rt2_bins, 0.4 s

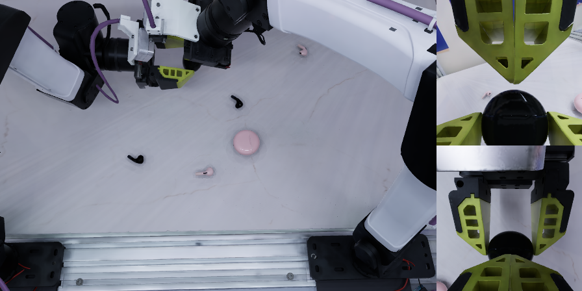R 319 -17 162, 28 42 -86, 96 -6 28, 0. L 332 -10 119, -6 -100 -2, -96 6 -28, 50. Camera -98 -51 706, 41 -1 -91, -2 -100 0

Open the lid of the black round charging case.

0 131 127 122 129 128 128 254 128 128 128 128 129 128 232
